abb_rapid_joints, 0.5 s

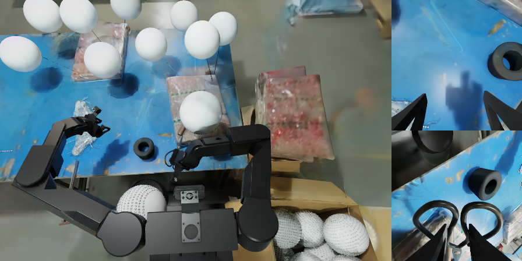R joints -73 14 86 -113 -27 53 59, 317 75 211, 30 44 -85, 30 80 52, 26. L joints 92 -63 -114 60 83 -46 -27, 516 441 224, 42 -41 -81, -69 -72 0, 67. Camera -24 -21 1209, 44 -1 -90, -4 -100 -1
T_ROB_R: MoveAbsJ [-73.0,14.4,86.3,-113.3,-27.3,53.1,59.2], vmax, fine, tool0;
T_ROB_R: g_MoveTo 26.0;
T_ROB_L: MoveAbsJ [92.3,-63.3,-113.9,60.4,82.6,-46.0,-27.5], vmax, fine, tool0;
T_ROB_L: g_MoveTo 66.9;

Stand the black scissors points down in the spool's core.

T_ROB_R: MoveAbsJ [-69.3,15.1,78.9,-112.2,-30.2,39.3,59.8], vmax, fine, tool0;
T_ROB_R: g_MoveTo 0.0;
T_ROB_L: g_MoveTo 68.1;
